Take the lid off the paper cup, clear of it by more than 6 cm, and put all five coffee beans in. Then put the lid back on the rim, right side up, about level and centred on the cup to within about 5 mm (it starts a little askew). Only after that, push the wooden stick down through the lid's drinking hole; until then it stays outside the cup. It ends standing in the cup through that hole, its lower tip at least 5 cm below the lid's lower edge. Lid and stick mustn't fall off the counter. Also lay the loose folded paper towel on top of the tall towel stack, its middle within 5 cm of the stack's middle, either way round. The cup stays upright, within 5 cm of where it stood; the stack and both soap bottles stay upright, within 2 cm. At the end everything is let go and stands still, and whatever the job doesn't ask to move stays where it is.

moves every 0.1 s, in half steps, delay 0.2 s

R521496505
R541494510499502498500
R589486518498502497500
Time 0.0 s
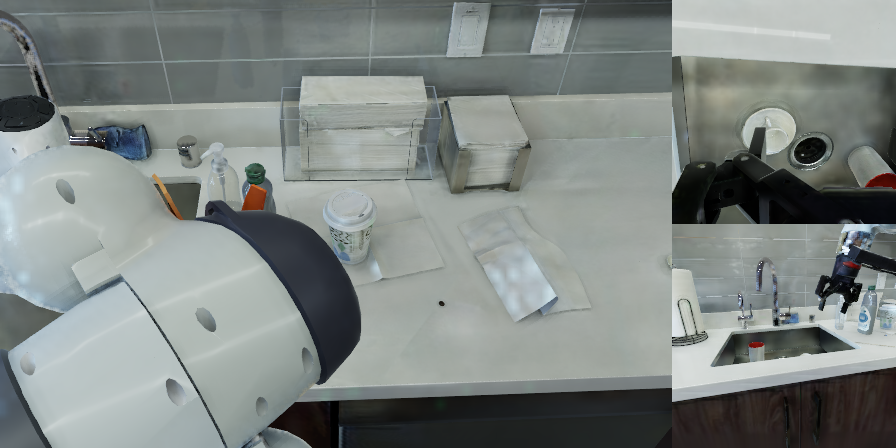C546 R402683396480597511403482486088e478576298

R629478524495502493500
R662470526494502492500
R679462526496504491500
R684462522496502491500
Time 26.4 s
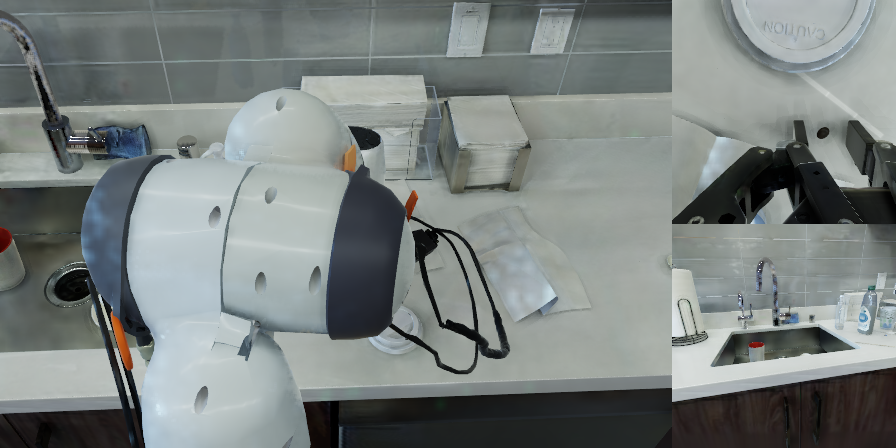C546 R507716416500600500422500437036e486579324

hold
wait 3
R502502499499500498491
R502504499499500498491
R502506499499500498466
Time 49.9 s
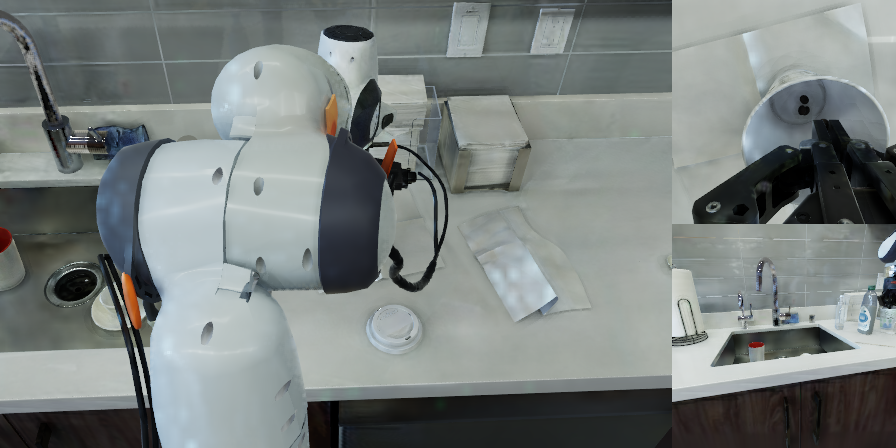C546 R505696445500600499400500500008e484584336

R513492515503502498509
R513490515
R513488515
R513488515
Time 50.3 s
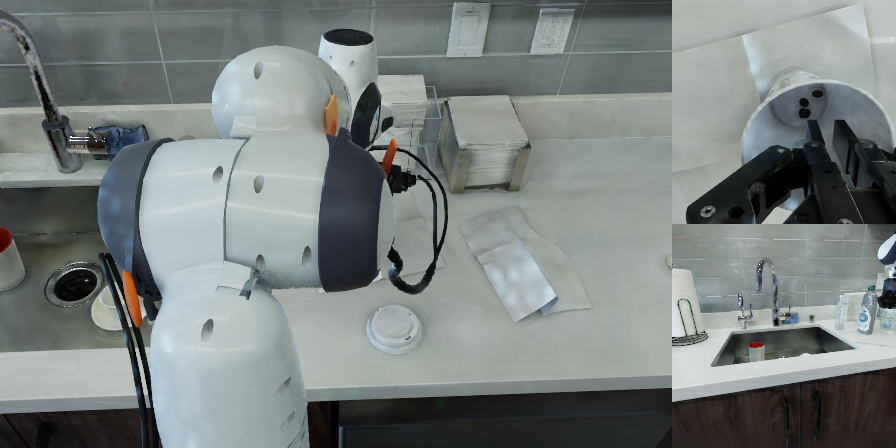C546 R505697444500600499400500500016e484585337

R512488514
R508490511
R504492509
R502494506
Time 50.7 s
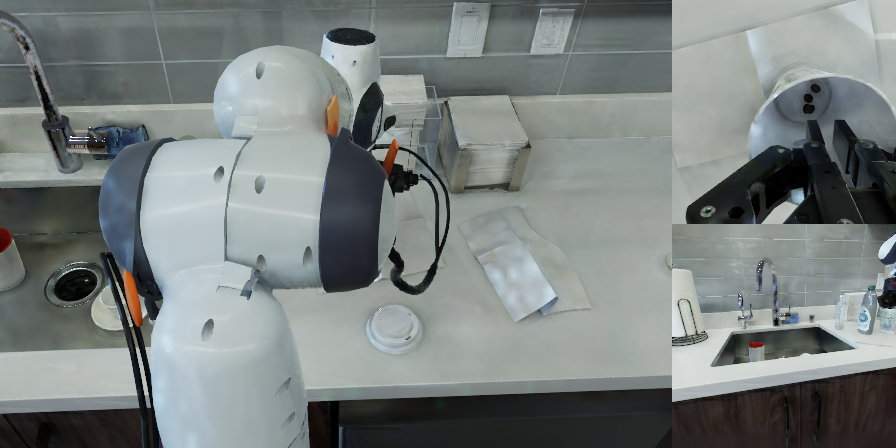C546 R506696446500600500400500501016e484585337

hold
hold
hold
R502502499
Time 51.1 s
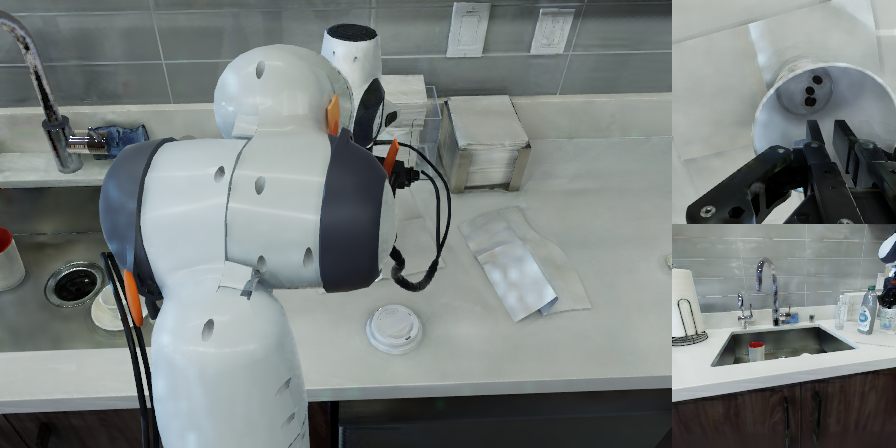C546 R506695447500600501400500501016e484585337

R503502498
R503502498
hold
hold
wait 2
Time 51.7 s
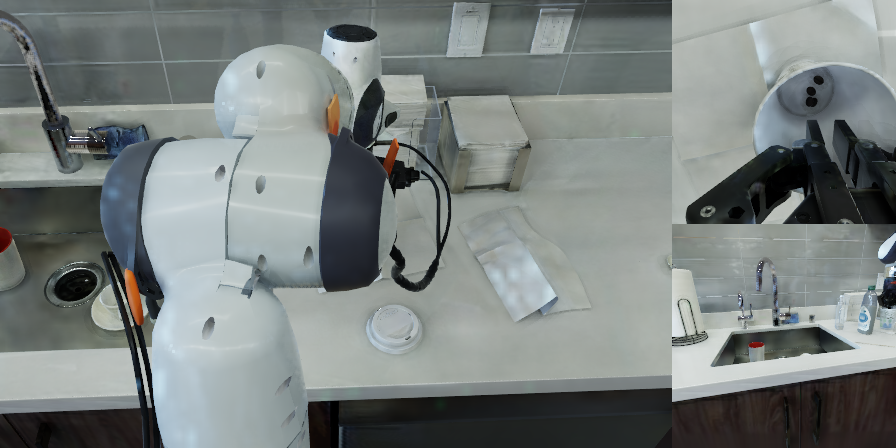C546 R506695447500600500400500500016e484585337

hold
hold
hold
R499480498
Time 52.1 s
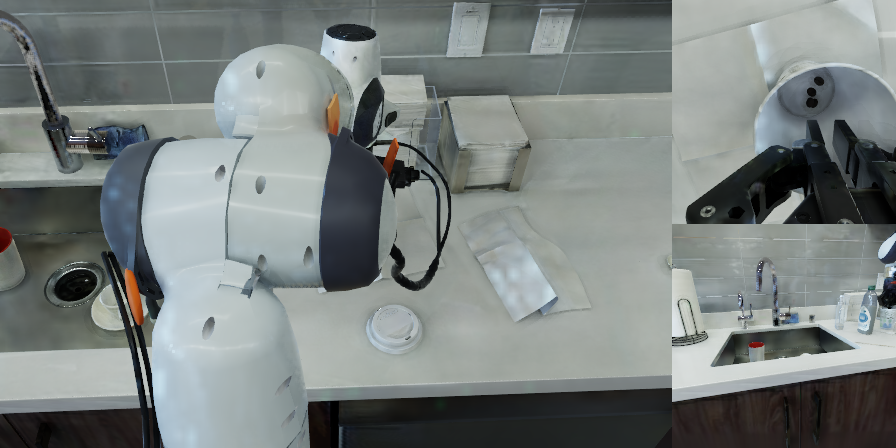C546 R506695446501600500400501500016e484585337

R500462500
R490426500497504502500
R483394497495508503500
R461388496488522504500
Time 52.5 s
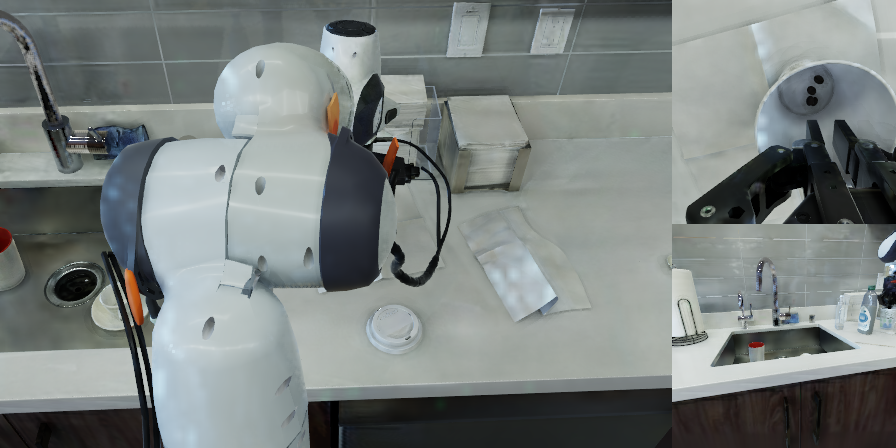C546 R506692447501600499400501501016e484585337

R442392494481532504500
R430438501473534504500
R425480508472530505500
R433528520473520507500
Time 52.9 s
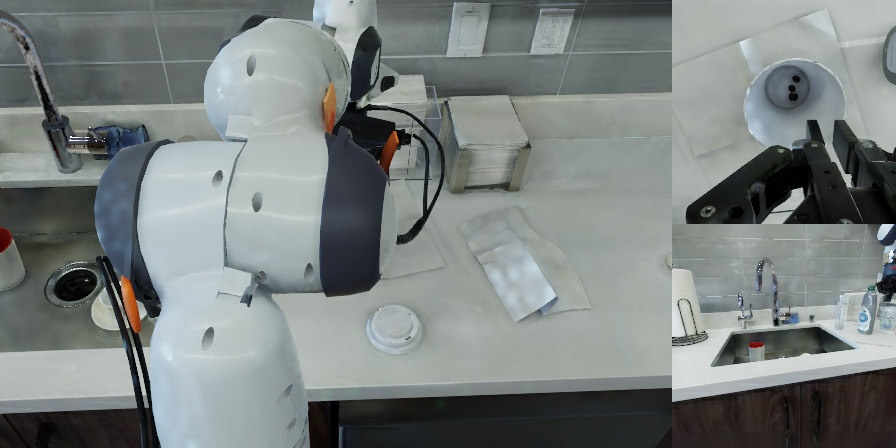C546 R500676445498599490401499515016e483585337

R439558528477514509500
R444572532479510512500
R444574532482508513500
R443568530483508514500
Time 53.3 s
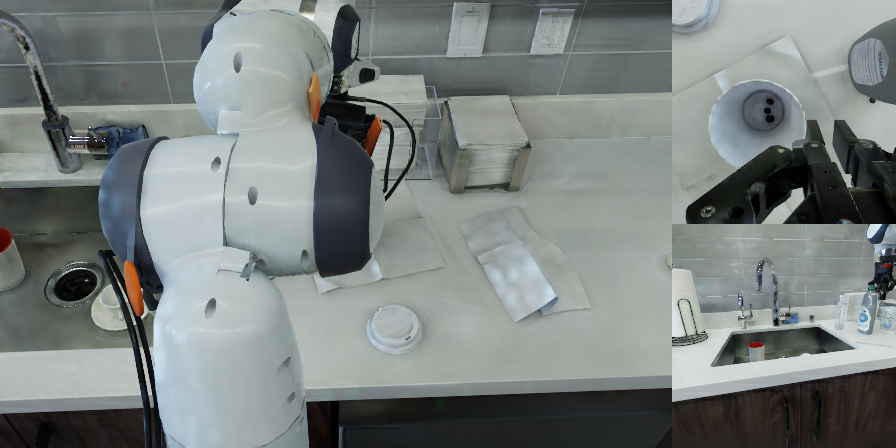C546 R493680446495597477403501524016e482589344

R445562529483506514500
R443560527483506514500
R445560529483506514500
R445562529483508514500
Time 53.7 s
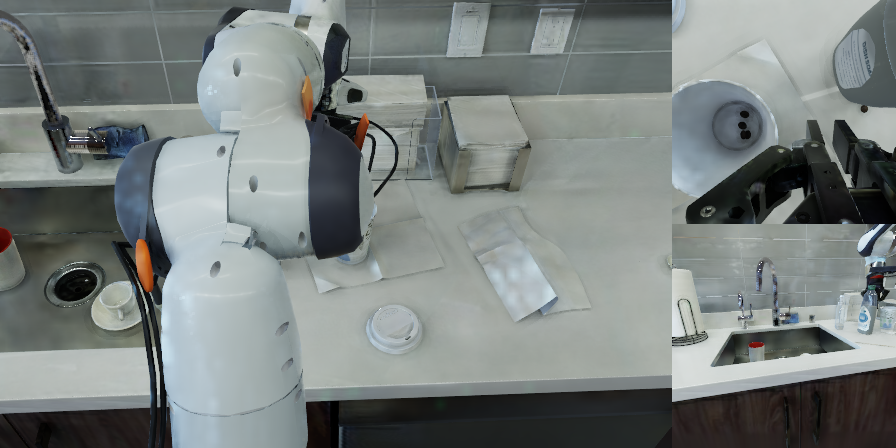C546 R486691448491594468404500526016e481597354

R446562531483508514500
R449558528485508513500
R452554526485508513500
R457544523488506511500
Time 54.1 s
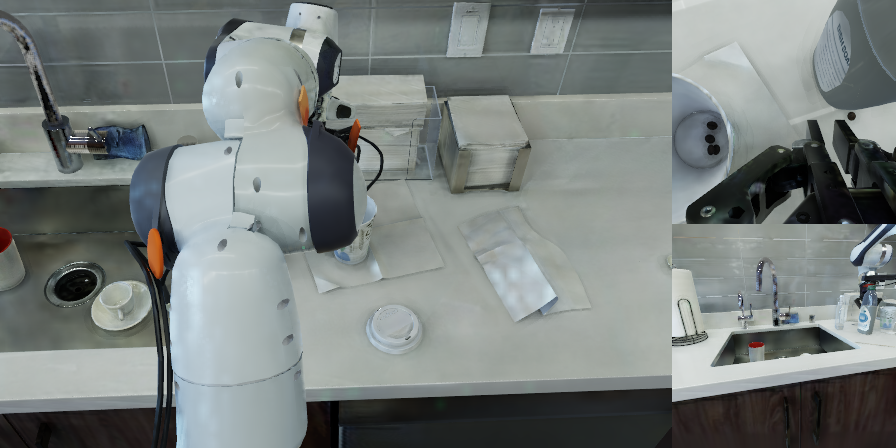C546 R480700449487590459404499529016e480605362

R459536519491506511500
R461530515492504510500
R462526512492504510500
R463524506492504510500
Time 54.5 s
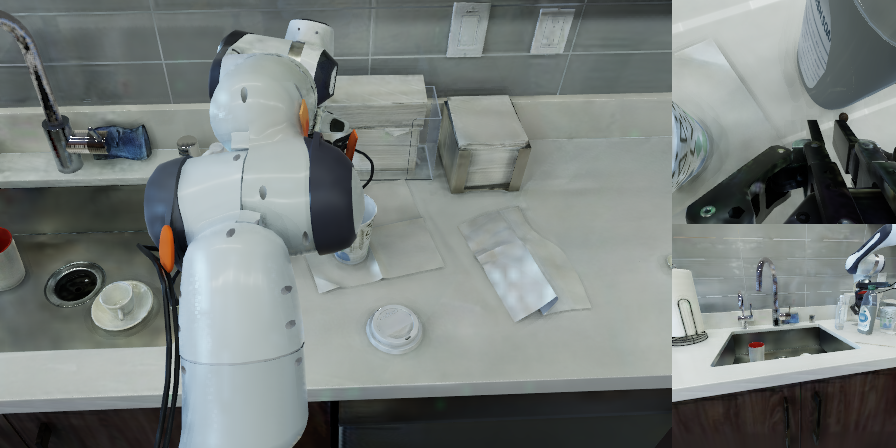C546 R477707450484587453405499531016e480613368

R462526505492506510500
R466526504494506509500
R469524505495504511500
R475520506499504508500
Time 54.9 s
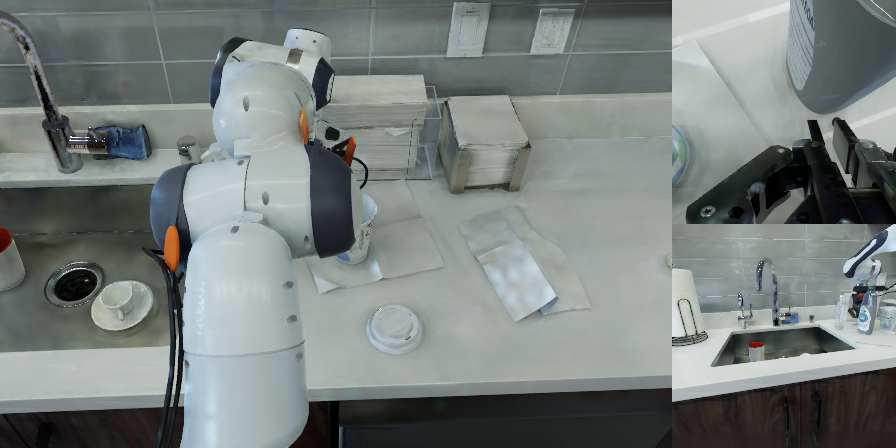C546 R474711449482584450405499532016e480617370

R477516506500504507500
R479510508500504507500
R479504508503504508500
R478502510503502508500
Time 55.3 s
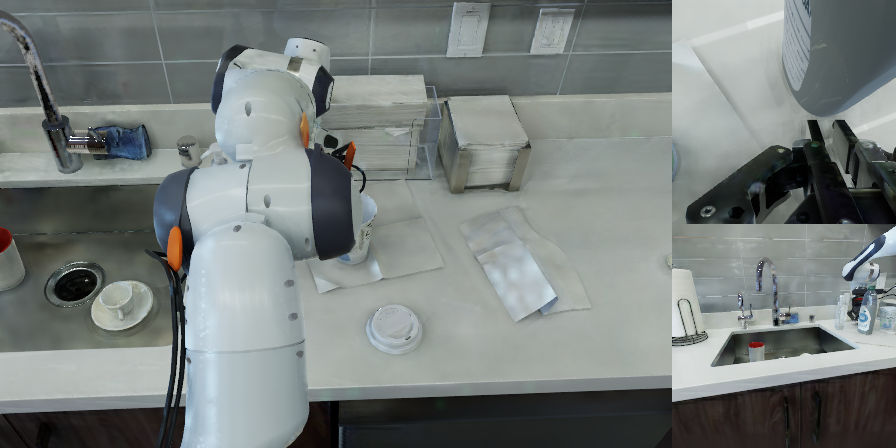C546 R474713449481583448405499532016e480619372

R478502510503502508500
R480502509503502508500
R480502509503502508500
R484502509502502506500
R490502507
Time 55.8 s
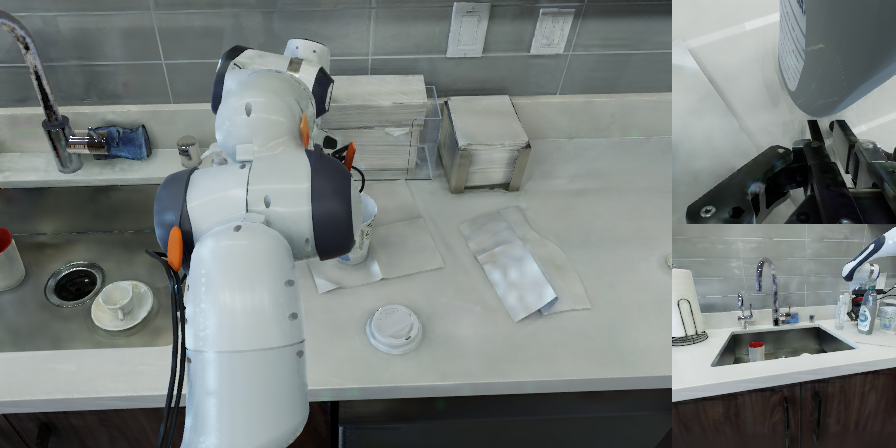C546 R472713449480583448406498533016e480619372

R496504505
R500502503
hold
hold
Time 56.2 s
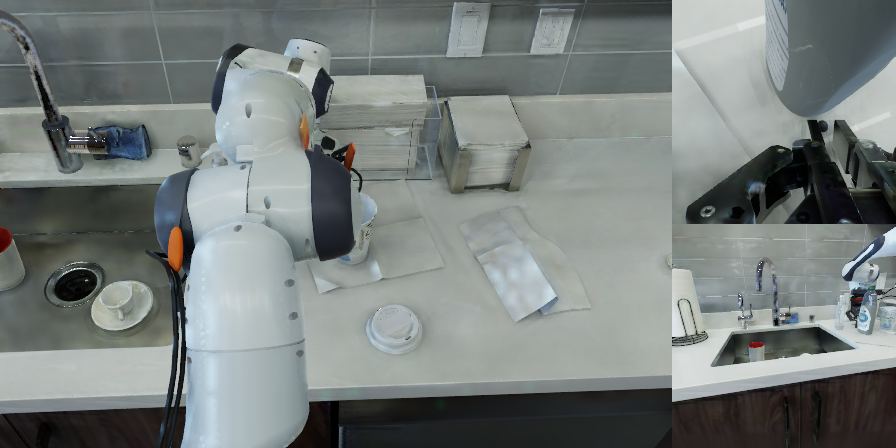C546 R471714450478583449406496534016e480620372

hold
R500504497
R498508494
R496508491
R495508486498500501500
R495508482
R493506480
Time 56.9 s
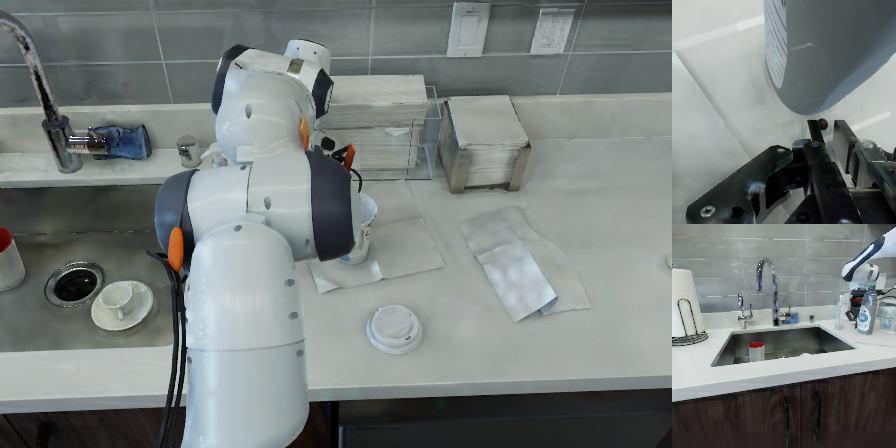C546 R471714450478583449406496534016e480620372

R494506477496498501500
R494504477
R494502477
R494502477
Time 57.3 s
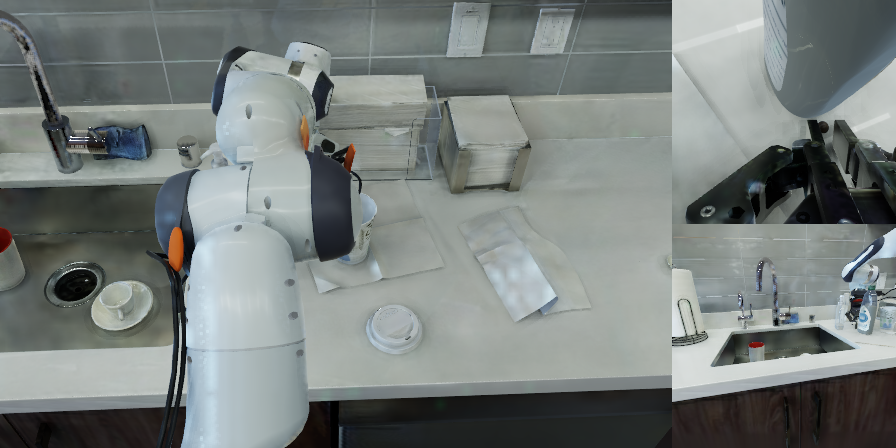C546 R470715449477582448406496534016e480620372

R494502477
R494502477
R494502477
R494502477
R496502481
R497502485
R499502488
R499502488
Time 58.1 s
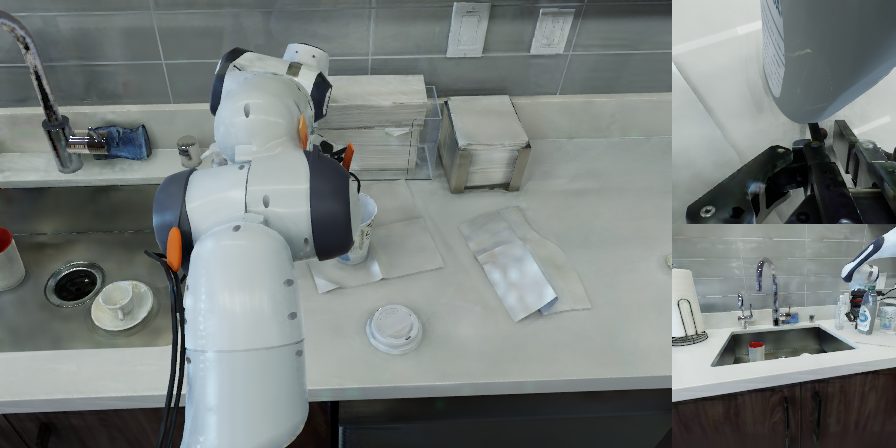C546 R470715448477582447406496534016e480620372

R501502492
R501502494
hold
hold
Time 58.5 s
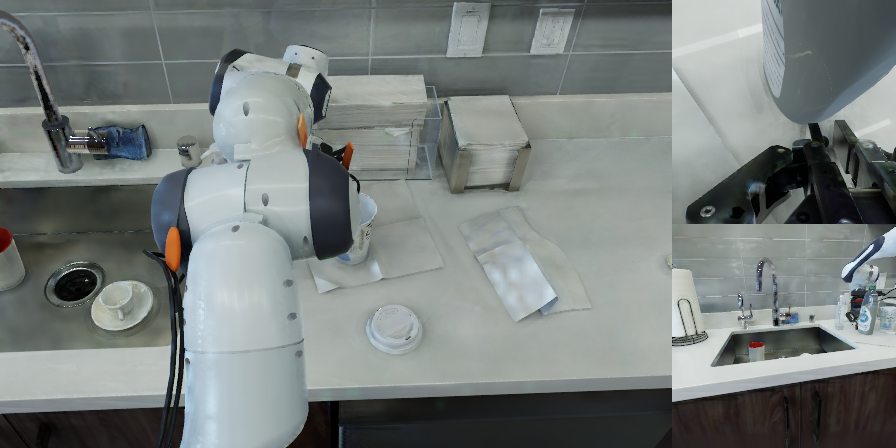C546 R469715446477581446406496533016e479619371

R501502502
R502502503
R502502503
R502502503
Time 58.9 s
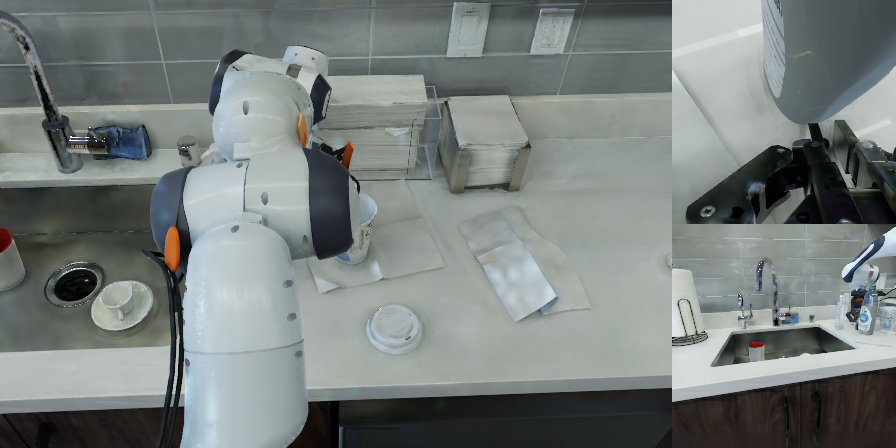C546 R469715446477581447406496534016e479618371

R502502503
R502502503
R502502503
R502504503
R502506503
R502506503
R502506503
R502506503502500499483
R502508503502500499483
R501508502500500500486
R501506502500500500493
R501506502500500500493
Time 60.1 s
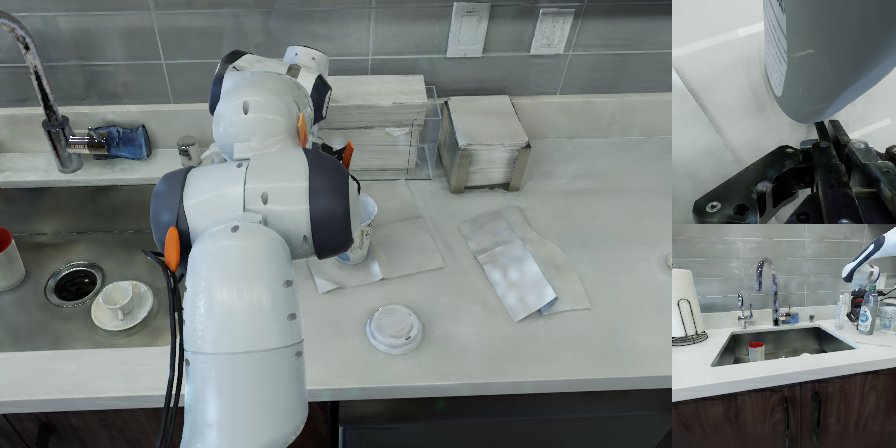C546 R470715446477582447406496534007e479618371

R501506502500500500493
R501506502
R501506502
R501506502
R501506502
R501506502
R501506502
R501506502
R501506502
R501506502
R503500508
R505496514503500498493
R509488520
R511482526506500498493
R520466532512500496493
R527452532514498495493
R534434525515498494493
R537422518515496494493
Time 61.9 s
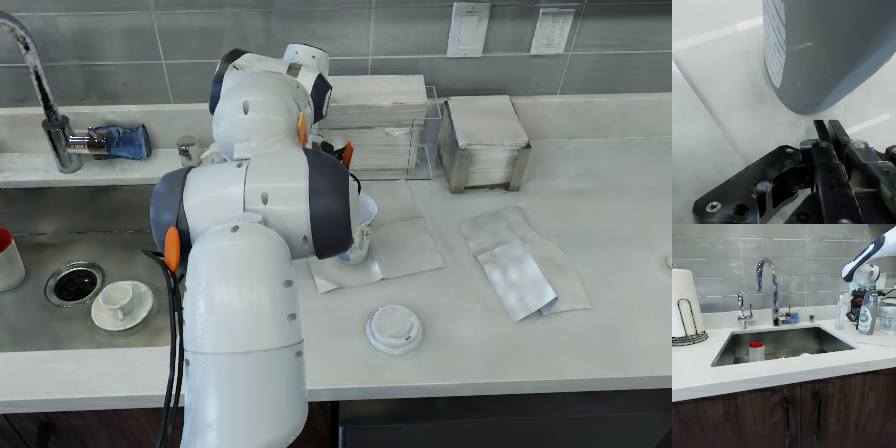C546 R471714449478584450406495533007e480617371

R542406507520494493493
R547396497523492491493
R552386483526492489493
R554378472526490489493
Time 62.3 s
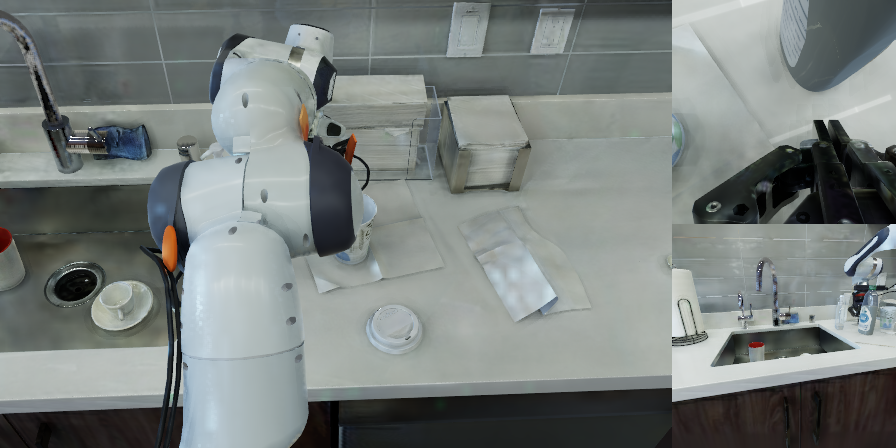C546 R477706453482589458405496530007e480611367

R552374463528490488493
R555374459528490488493
R561384458528490488493
R569392456531488488493
